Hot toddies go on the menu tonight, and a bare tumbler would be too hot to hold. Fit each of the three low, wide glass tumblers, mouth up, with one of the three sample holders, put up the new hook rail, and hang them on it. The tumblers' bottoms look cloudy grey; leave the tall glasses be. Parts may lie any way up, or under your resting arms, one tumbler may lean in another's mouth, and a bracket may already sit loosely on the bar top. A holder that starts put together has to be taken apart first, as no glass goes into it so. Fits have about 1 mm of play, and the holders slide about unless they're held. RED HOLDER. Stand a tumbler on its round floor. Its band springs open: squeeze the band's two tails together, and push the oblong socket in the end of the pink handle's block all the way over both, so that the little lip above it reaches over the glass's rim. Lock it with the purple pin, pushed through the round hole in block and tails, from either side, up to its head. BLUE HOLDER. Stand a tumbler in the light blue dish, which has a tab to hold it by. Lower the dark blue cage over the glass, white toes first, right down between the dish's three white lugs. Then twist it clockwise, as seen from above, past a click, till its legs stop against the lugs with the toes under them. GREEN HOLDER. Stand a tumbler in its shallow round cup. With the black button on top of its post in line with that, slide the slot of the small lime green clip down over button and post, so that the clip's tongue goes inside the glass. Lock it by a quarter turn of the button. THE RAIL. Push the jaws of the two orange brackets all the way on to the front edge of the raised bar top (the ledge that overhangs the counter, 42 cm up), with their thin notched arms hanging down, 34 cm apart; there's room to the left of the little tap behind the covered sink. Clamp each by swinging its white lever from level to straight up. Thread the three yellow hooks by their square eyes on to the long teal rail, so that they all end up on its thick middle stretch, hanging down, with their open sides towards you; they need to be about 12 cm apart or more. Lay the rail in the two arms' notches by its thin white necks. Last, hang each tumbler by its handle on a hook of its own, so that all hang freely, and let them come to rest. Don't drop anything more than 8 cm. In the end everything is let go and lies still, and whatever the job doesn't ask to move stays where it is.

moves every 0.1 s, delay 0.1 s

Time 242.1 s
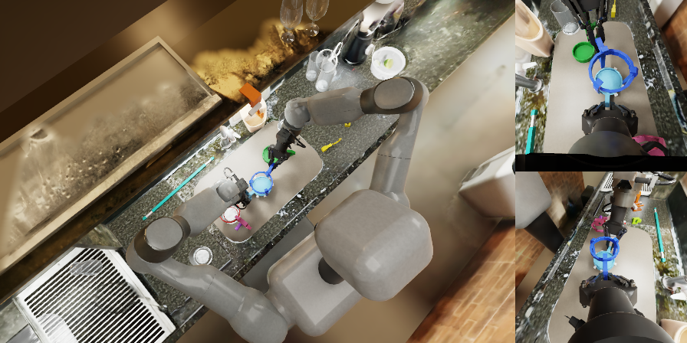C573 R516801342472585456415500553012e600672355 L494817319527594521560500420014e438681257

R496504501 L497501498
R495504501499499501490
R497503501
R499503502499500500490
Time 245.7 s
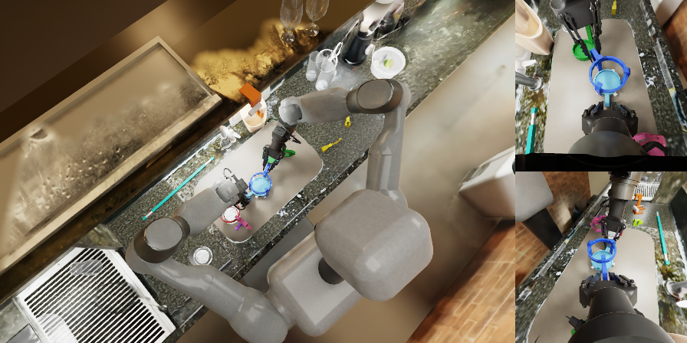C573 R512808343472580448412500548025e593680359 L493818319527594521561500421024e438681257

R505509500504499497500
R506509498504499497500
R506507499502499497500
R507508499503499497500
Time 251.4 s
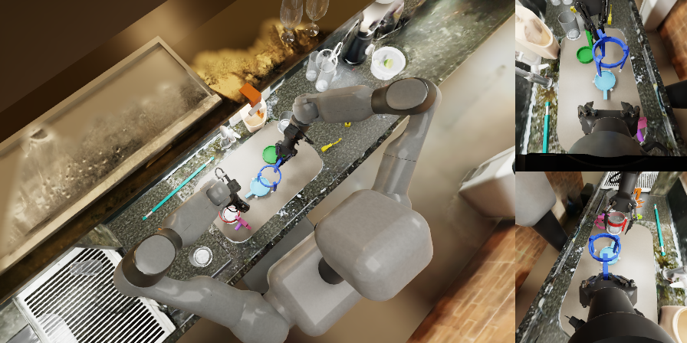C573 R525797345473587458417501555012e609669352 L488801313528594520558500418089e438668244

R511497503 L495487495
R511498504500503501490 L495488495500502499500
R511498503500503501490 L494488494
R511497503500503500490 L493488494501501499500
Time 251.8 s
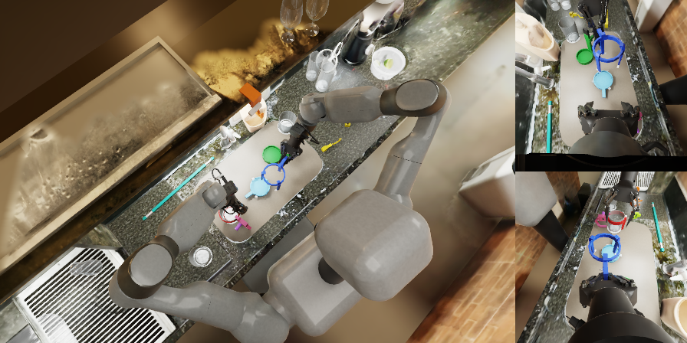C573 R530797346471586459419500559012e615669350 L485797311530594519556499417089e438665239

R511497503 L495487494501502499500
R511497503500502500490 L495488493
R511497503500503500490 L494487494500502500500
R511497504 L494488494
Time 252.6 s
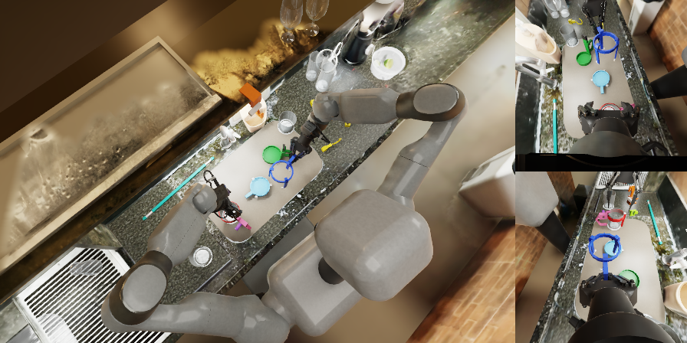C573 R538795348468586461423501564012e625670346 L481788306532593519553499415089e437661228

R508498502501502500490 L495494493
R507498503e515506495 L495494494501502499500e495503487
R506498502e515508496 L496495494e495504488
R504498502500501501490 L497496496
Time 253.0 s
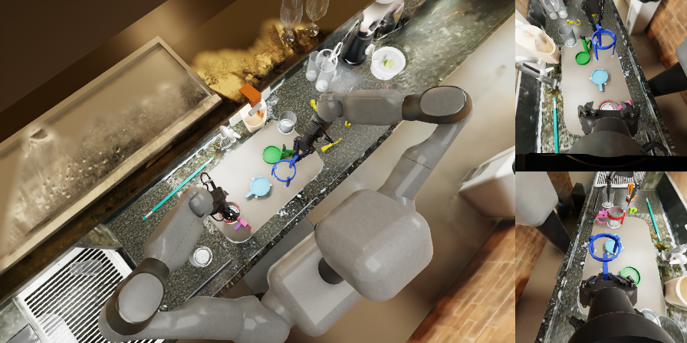C573 R541794348468587462424501565012e629671344 L479786303533593518551499414089e437660224

R504498502 L497496496
R505499502500501500490 L497496496500501500500
R504499501 L497497497
R504499501500501500490e513510497 L497497497500501500500
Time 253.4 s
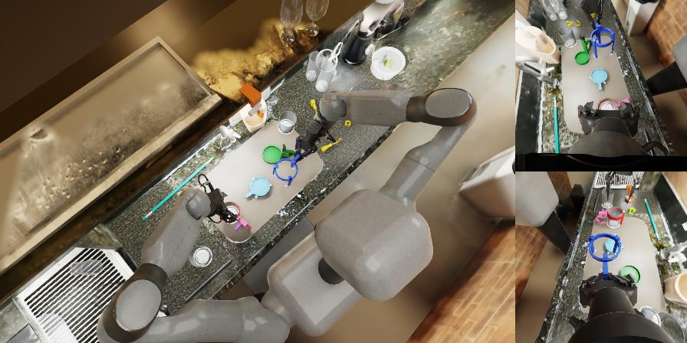C573 R543794349467586462425500566012e633673343 L478785302533593518550499413089e436660222

R504500501e515512497 L497497497
R501498501500501501490 L498497497500501499500
R502498502 L498497497
R503499502501501501490 L496497498
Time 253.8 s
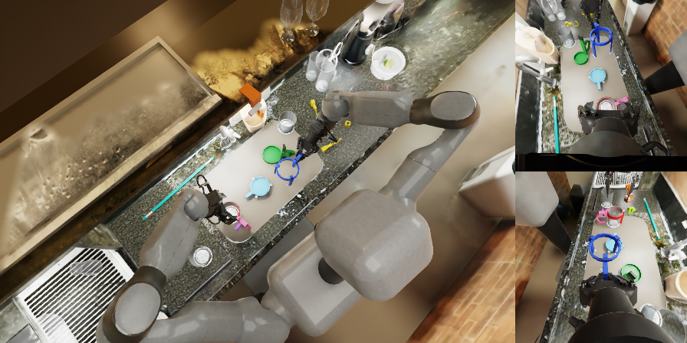C573 R544793349467586463426501567012e637676342 L477784300534592517549498413089e436660220

R504499501e513510496 L496496498501501500500
R504499501e513512497 L496497498e497503491
R502498501500501501490 L497497497
R502498502 L498497497
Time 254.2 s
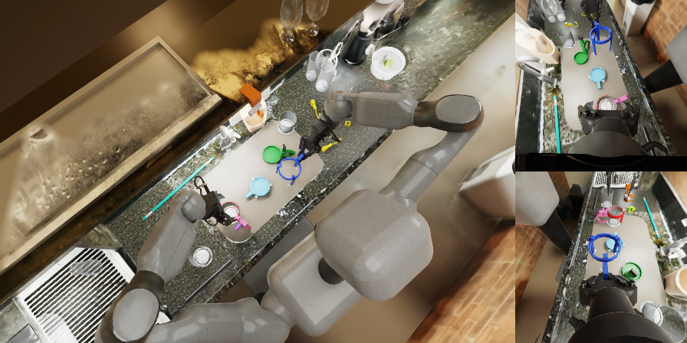C573 R546793350466586463427500568012e641678341 L476783299535592518548499412089e436660217

R502499501 L499498498500501500500
Re506509500
Re505509500
R498499501
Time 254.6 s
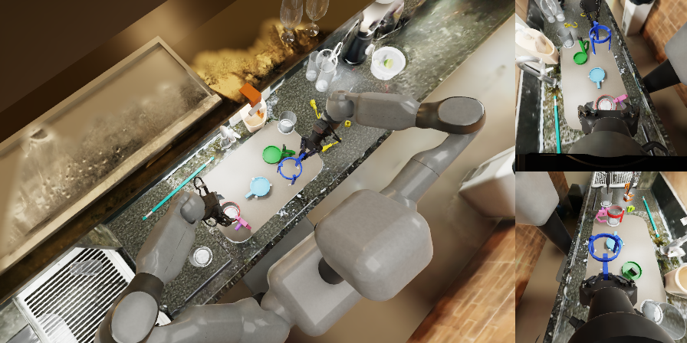C573 R547793350466586463427500569012e642680341 L476782299535592517547499412089e436661216

hold
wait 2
L490498489501502499500
L481497477501505498500
L477498472500504498500
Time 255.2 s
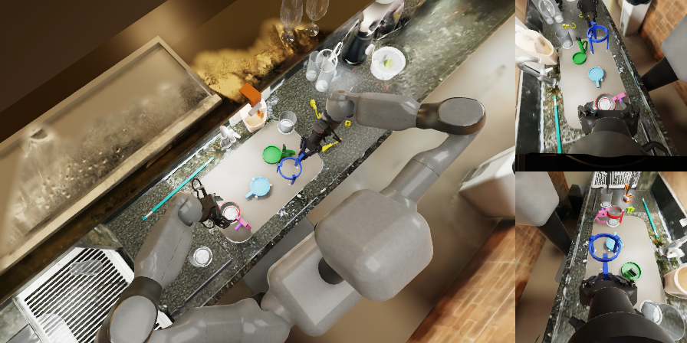C573 R547793350465586464427500569012e643681341 L472782294537592516543499410089e435662211

L485499482500502499500e495511474
L484499482501503499500e494514472
L480499477501505498500
L476500474501504498500
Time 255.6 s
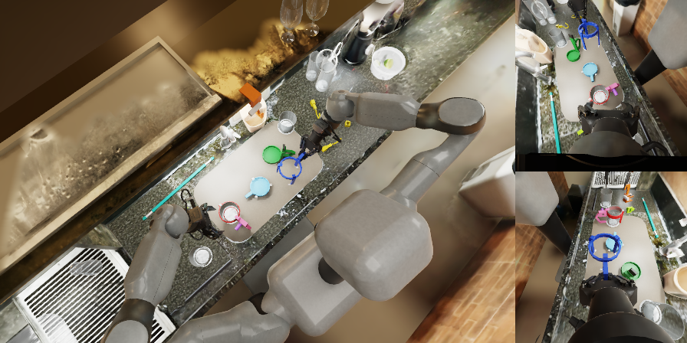C573 R547793350465586464427500569012e643681341 L465782284540591514537498407089e433666199

L483500483
L484500482501502499500e498515475
L480500476501505498500e498520470
L476501474501504498500
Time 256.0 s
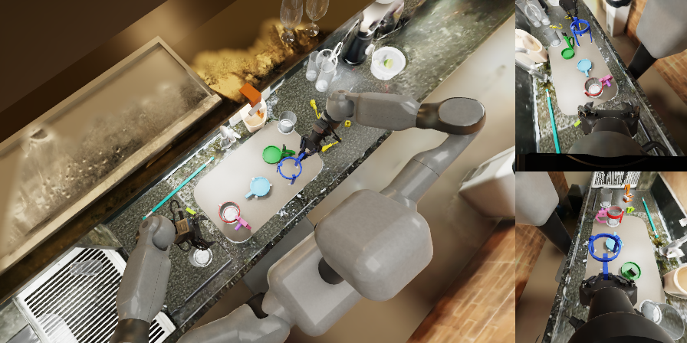C573 R547793350465586464427500569012e643681341 L457782275542590512531498405089e433671189

L483501484
L484504484501503499500
L481508477501506498500
L478510475501504497500e499524479
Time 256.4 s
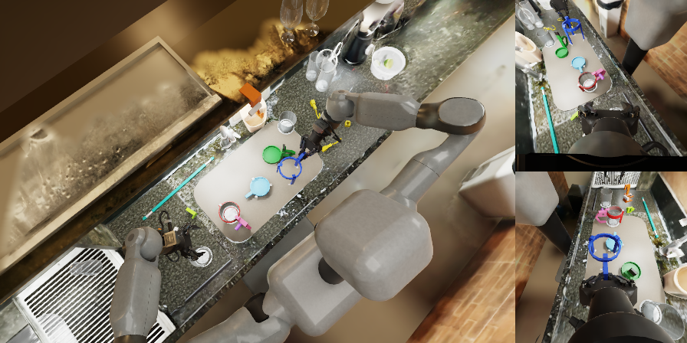C573 R547793350465586464427500569012e643681341 L450784266545589510524499403089e433677181

L484507484501502498500e499518485
L487507488501502499500
L488508488500504499500
L490510489500503499500
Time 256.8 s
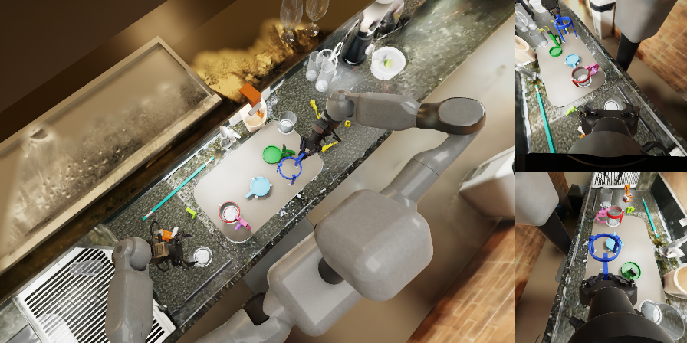C573 R547793350465586464427500569012e643681341 L444787259547588509519499402089e433683176

L491508491
L494506492500501499500
L494505494e500496503
L495505495500501499500e500494504
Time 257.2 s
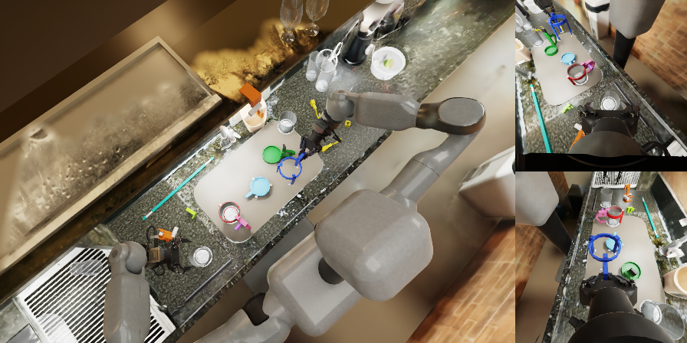C573 R547793350465586464427500569012e643681341 L441790256548587508517499401089e433684175

L496503496
L497503497500501500500
L497503497
L497503497
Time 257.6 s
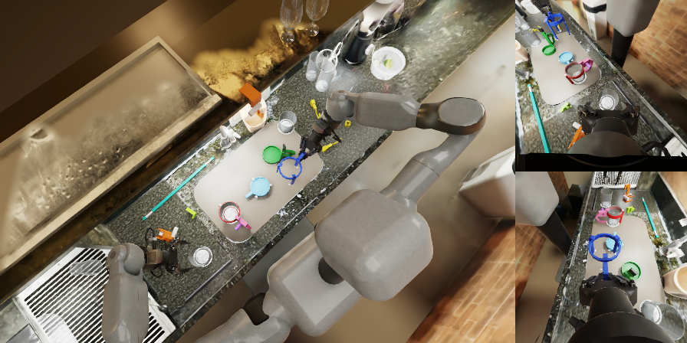C573 R547793350465586464427500569012e643681341 L440791254549587507515499401089e432683176

L497503496500501499500
L498502498
hold
hold
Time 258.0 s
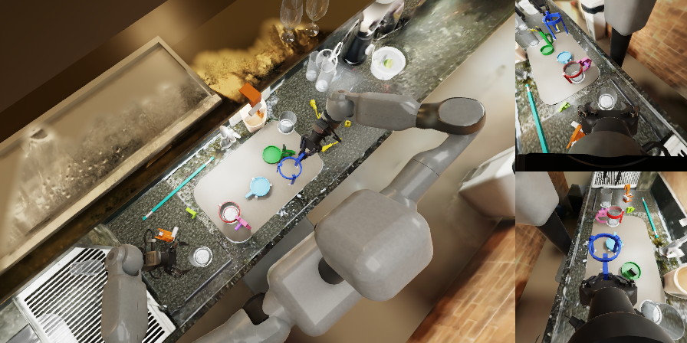C573 R547793350465586464427500569012e643681341 L439791253550587506514499401089e432684176

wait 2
L503503501501499501500
L506506501
L513514501
L513520501
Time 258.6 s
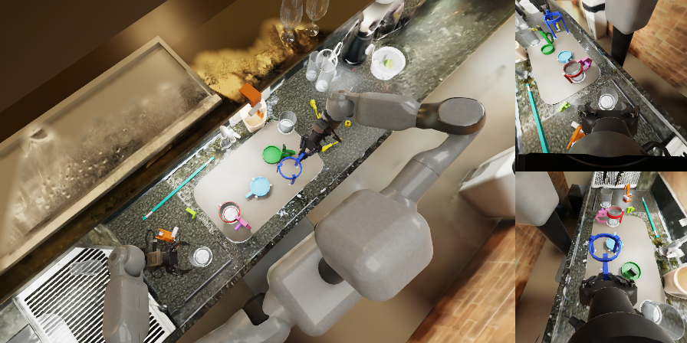C573 R547793350465586464427500569012e643681341 L441794254548587508515501401089e432685175

L514519500
L509511500e498508499
L507508501e498508498
L507509501
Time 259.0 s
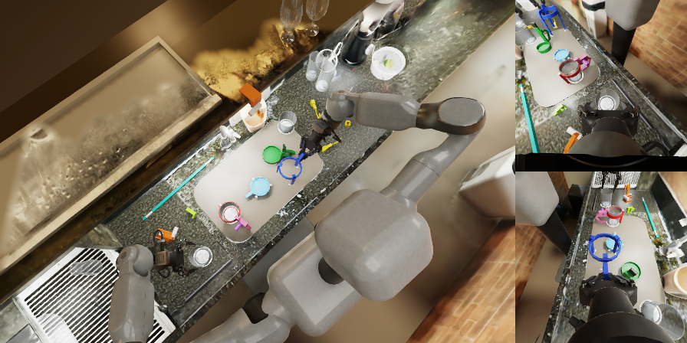C573 R547793350465586464427500569012e643681341 L444800254549587507515500401089e431687176

L507510501
L506508500
L505506500
L504505501
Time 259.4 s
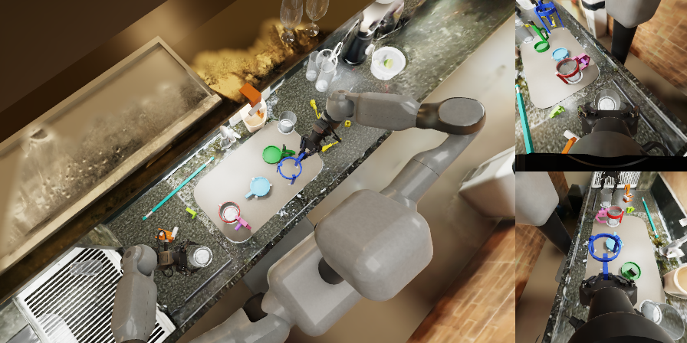C573 R547793350465586464427500569012e643681341 L446803254549587507515500401089e430689177

L504505501
L504504500
L504504500
L503504501
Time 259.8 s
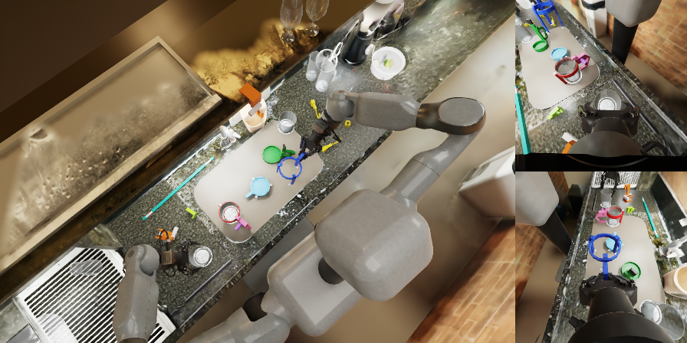C573 R547793350465586464427500569012e643681341 L447805255549587508515500401089e430689178

L502503500
hold
hold
hold
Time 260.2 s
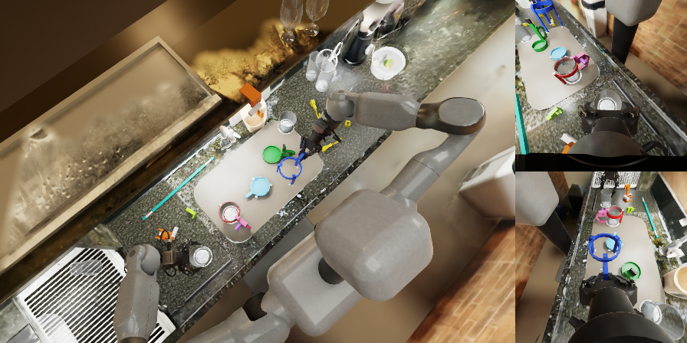C573 R547793350465586464427500569012e643681341 L448805255549587507515500401089e429689178

L501500500501500500460
L501500500500500500460
L501500501500500500460
L501500500500500500460
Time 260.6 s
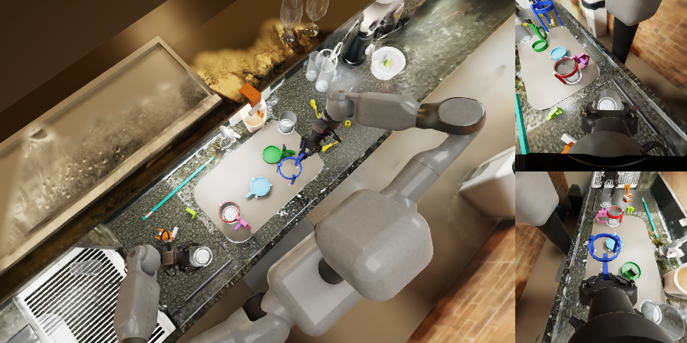C573 R547793350465586464427500569012e643681341 L448805255549587507515500401079e430689178

L500500500500500500460
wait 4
L500485500
L500470501501500500490
L502454507506499501490e518517459
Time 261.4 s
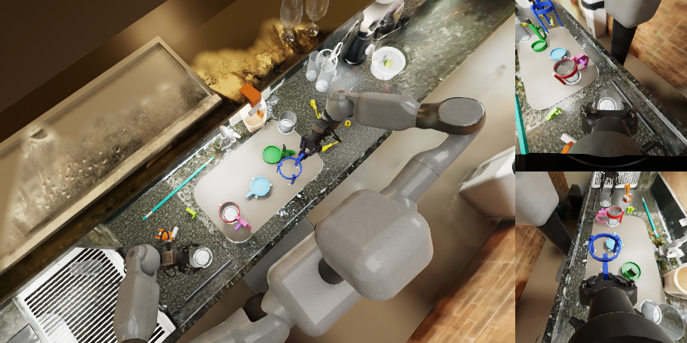C573 R547793350465586464427500569012e643681341 L448800254549587507515500401079e432690173

L504447508509497502490e523529449
L509444515511497502490
L511445518511498502490
L515461521508499502490e511471497
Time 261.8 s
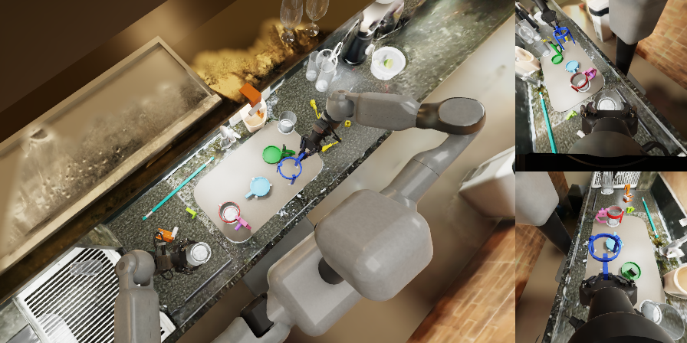C573 R547793350465586464427500569012e643681341 L451778259547586520519512403079e438693162

L517476524505500502490e502478507
L520482524503501502490
L521488528503501501490
L522494530503501501490
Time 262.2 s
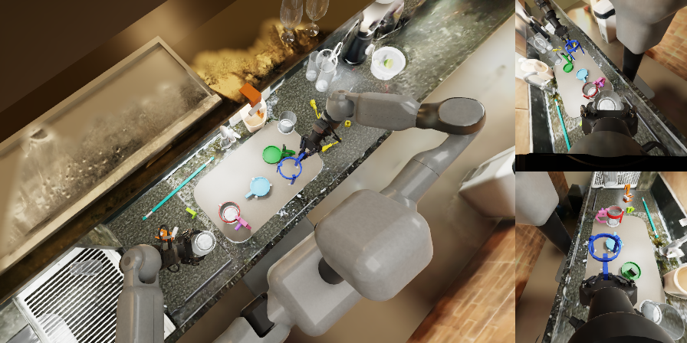C573 R547793350465586464427500569012e643681341 L458770269544586526519519404079e438685165

L523498528
L515498516
L514499517500502500490e493491520
L518499526e491487529
